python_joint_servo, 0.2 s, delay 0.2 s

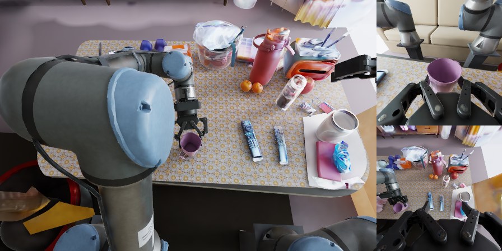R joints -72 -55 -113 -77 83 15, 374 -334 412, 44 1 -90, 0 -100 -1, 88. L joints -99 -122 -97 -111 75 168, 328 26 75, -86 -14 -50, -17 98 3, 71. Camera 78 5 757, 44 4 -90, 5 -100 -3
right.servo_j([-1.260, -0.958, -1.967, -1.347, 1.444, 0.266])
right.gripper.move(0.088)
left.servo_j([-1.720, -2.125, -1.691, -1.930, 1.303, 2.937])
left.gripper.move(0.071)

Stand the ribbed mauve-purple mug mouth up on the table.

left.servo_j([-1.709, -2.178, -1.658, -1.986, 1.290, 2.984])
left.gripper.move(0.031)
